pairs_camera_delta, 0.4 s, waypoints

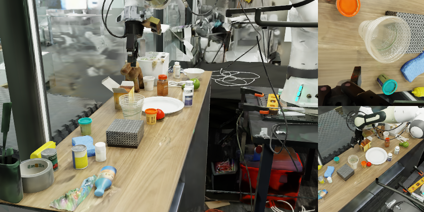R -104 -155 1260, -5 100 -5, -5 -5 -100, 83. Camera 533, 0 -94 -35

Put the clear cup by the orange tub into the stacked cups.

position x=+5 y=-4 z=+3 rotation rx=+1.2 ry=+0.7 rz=-1.7 grip=+1
